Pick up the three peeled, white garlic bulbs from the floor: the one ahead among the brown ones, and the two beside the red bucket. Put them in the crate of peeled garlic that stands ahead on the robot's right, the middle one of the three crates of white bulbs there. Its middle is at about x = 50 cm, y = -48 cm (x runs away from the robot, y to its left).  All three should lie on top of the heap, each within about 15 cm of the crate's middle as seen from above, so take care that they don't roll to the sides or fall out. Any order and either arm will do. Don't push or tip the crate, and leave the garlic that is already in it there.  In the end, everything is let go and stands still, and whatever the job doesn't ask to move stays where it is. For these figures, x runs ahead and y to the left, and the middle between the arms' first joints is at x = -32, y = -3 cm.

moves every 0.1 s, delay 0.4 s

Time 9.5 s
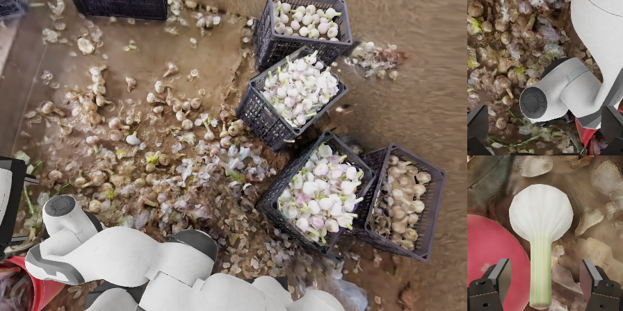C574 R379749220467587463581546536052e494633211 L430613247498600496503496400085e436568132

R494505502
R495504501
R497503501
hold
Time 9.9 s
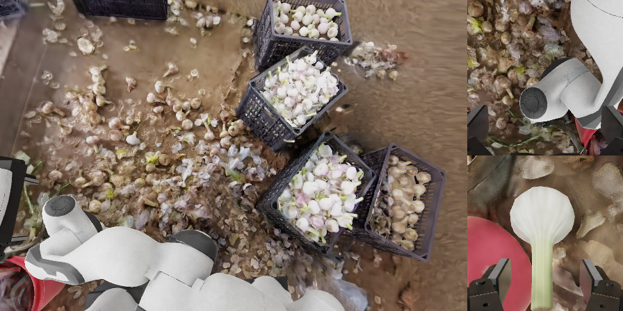C574 R378750220466587464581547536052e494634210 L430613247498600496503496400085e436568132

hold
R501498500
R501498500
R502498499
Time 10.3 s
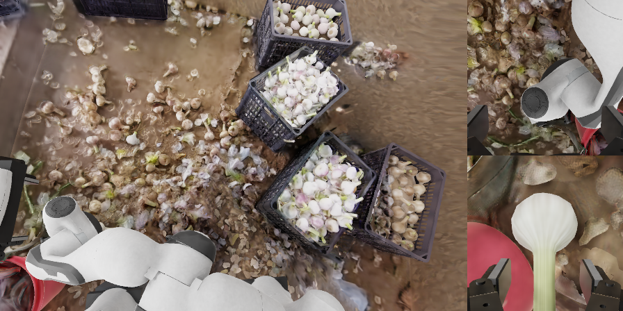C574 R377751220465587465580547536052e493636210 L430613247498600496503496400085e436568132

R502498499
R502498499
R502498499
R502498499
R502498499
R502498499500500500460
R502498499500500500460
R502499499500500500460
R502499499500499499464
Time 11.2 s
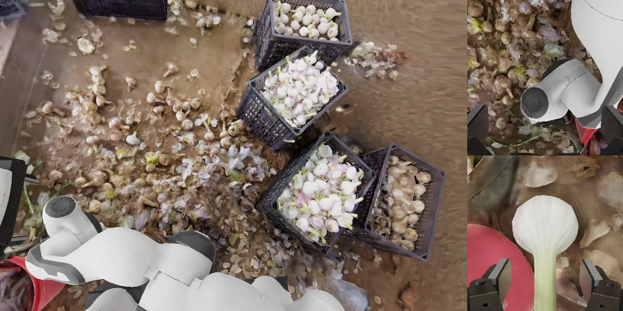C574 R376751220465587465580547536052e493636210 L430613247498600496503496400085e436568132

R502499499500499499479
R502499499500500499485
R502499499500500499485
R502499499500500499485
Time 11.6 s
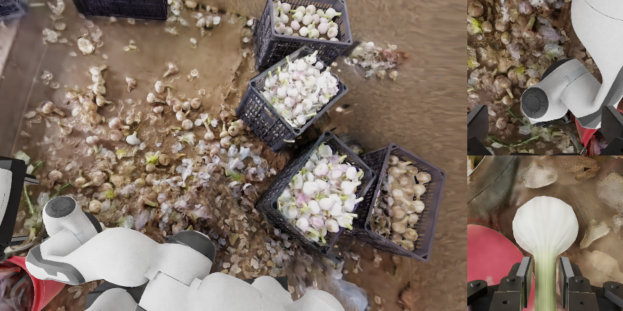C574 R376751220464587465580547536018e493636210 L430613247498600496503496400085e436568132

R502499499
hold
hold
hold
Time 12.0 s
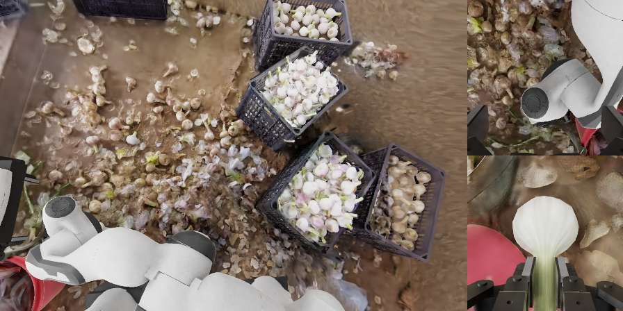C574 R376751220465587465581547536015e493636210 L430613247498600496503496400085e436568132

hold
hold
hold
hold
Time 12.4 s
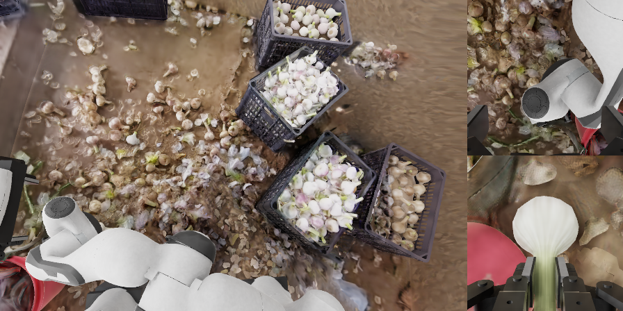C574 R377751220465587465581547536015e493636210 L430613247498600496503496400085e436568132

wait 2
R502488502
R504476505
R509464509
R515456511
R525455515
R533458517
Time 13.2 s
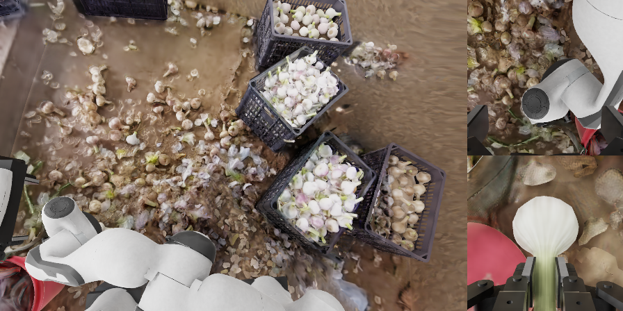C574 R377750220465587465581547536015e493634210 L430613247498600496503496400085e436568132

R539464518
R542469517
R543473515499498501490
R542475514
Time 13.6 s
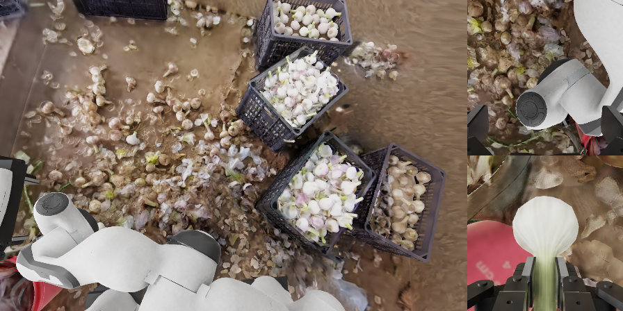C574 R379739224465588467581546537015e496625211 L430613247498600496503496400085e436568132

R542477514501498502490
R541477515501498502490
R540479516502498503490
R539480516502498503490
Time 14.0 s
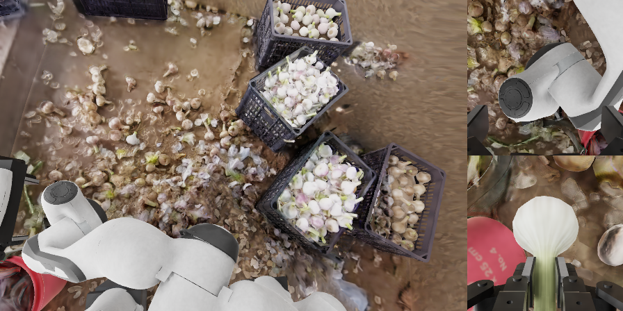C574 R391730232467589468583543536015e503612215 L430613247498600496503496400085e436568132

R539481517502498504490
R539482517502499504490
R538482517503499504490
R538482517503499504490
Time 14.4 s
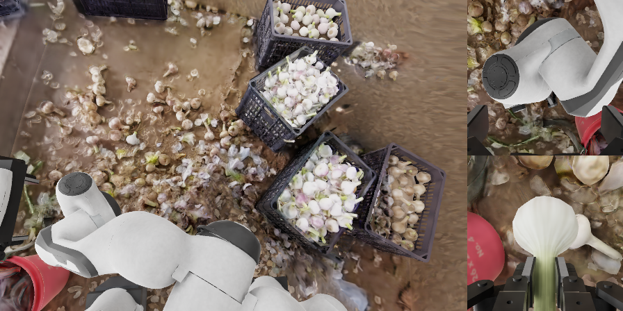C574 R404725238470590469584540537015e510602216 L430613247498600496503496400085e436568132

R537482517503498504490
R536481517502498504490
R536481518502498504490
R535481518502499504490
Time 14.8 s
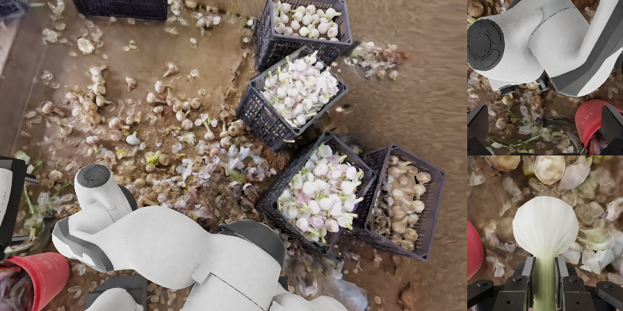C574 R417721244471592472584538538015e518594217 L430613247498600496503496400085e436568132

R535482517502499504490
R535482517502498504490
R535481516502498504490
R535481517502498504490
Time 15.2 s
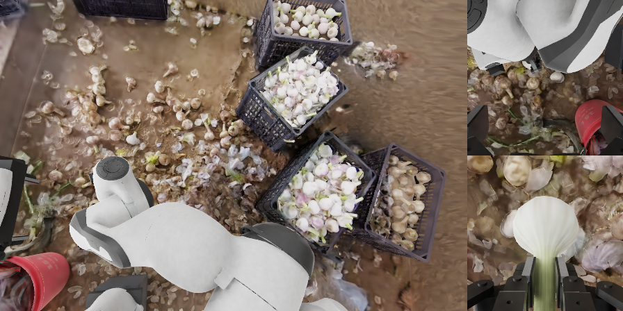C574 R430717251472593476585536539015e525587216 L430613247498600496503496400085e436568132

R535480517502498503490
R535480517502498503490
R535481517502498503490
R535481518503498503490
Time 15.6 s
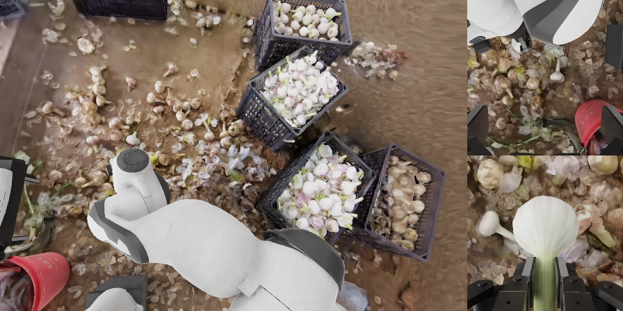C574 R443713258473594479586533539015e532582215 L430613247498600496503496400085e436568132

R535482519503497503490
R535482520503497503490
R535482520503497503490
R535482520503497503490
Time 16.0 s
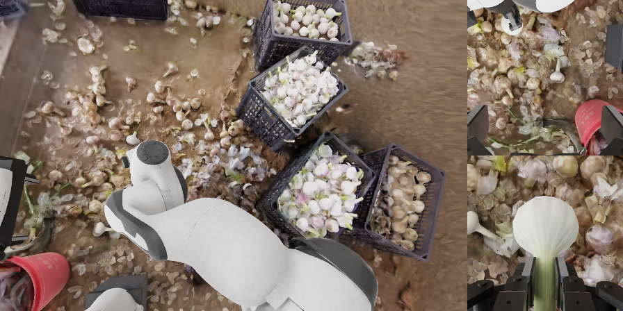C574 R455709264474595482586531540015e538577212 L430613247498600496503496400085e436568132

R535482520503497503490
R535482521503497503490
R535482521503497503490
R535482521503497503490
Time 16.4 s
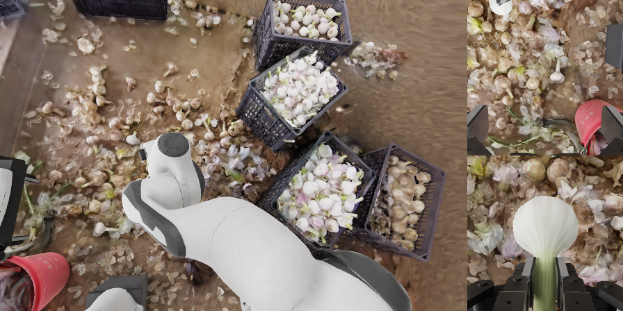C574 R468705270475596485587529541015e543574209 L430613247498600496503496400085e436568132

R535482521503497502490
R534482522503497502490
R534482522504497502490
R535483523504496502490
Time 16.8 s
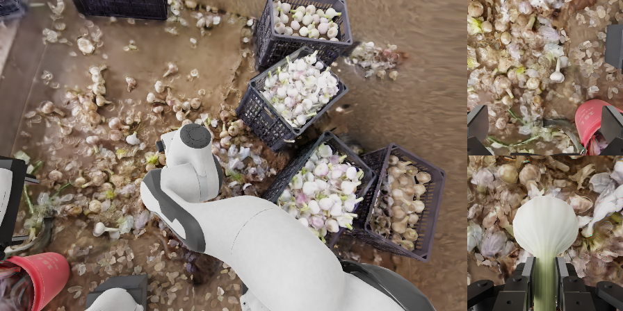C574 R481701277476596487587527541015e548571206 L430613247498600496503496400085e436568132

R535484523504496501490
R536484523504496501490
R537484524505496500490
R537484524505495500490
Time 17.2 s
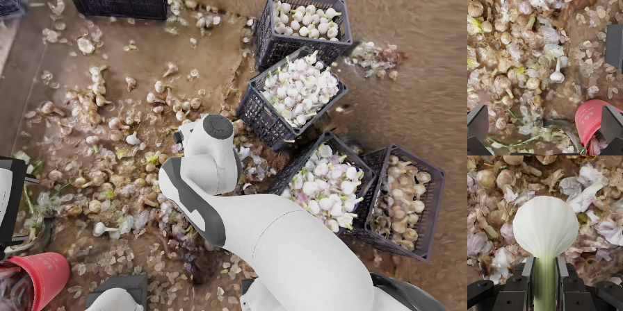C574 R493697283476597490588526540015e552569203 L430613247498600496503496400085e436568132

R537484525505495500490
R537483525505495500490
R536483526504495500490
R536483527504495500490
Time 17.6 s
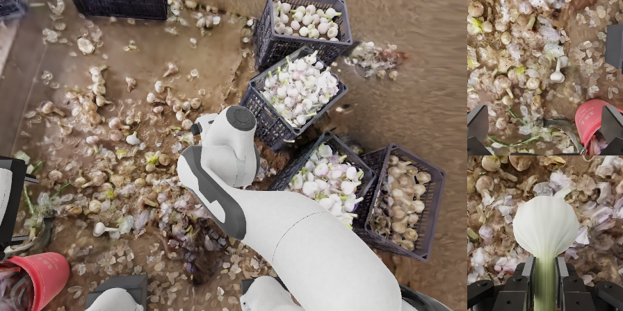C574 R505693289477597493588524540015e555567201 L430613247498600496503496400085e436568132

R535483529504495501490
R534482531505495501490
R534483532505495501490
R535483532504495500490
